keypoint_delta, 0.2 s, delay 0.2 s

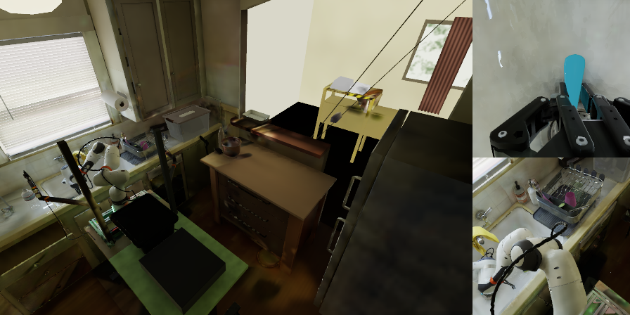R -1503 1612 1692, 2 100 4, 67 2 -74, 19. Camera 1621, 0 57 82, 100 0 0

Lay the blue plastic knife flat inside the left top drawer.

R504482480507497504482499532
